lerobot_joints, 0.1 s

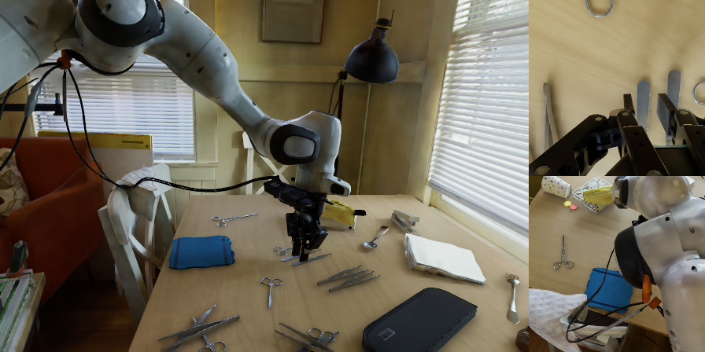R joints 22 51 -24 -87 21 125 -12, 667 33 28, -14 -2 -99, -8 100 -1, 24. Camera 252 -579 432, 43 86 -27, 90 -44 3
{"j1.pos": 22.2, "j2.pos": 51.1, "j3.pos": -23.8, "j4.pos": -86.7, "j5.pos": 20.8, "j6.pos": 124.6, "j7.pos": -11.8, "grip.pos": 29}

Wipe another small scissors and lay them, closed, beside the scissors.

{"j1.pos": 23.6, "j2.pos": 45.5, "j3.pos": -25.8, "j4.pos": -90.2, "j5.pos": 21.5, "j6.pos": 121.9, "j7.pos": -7.3, "grip.pos": 36}
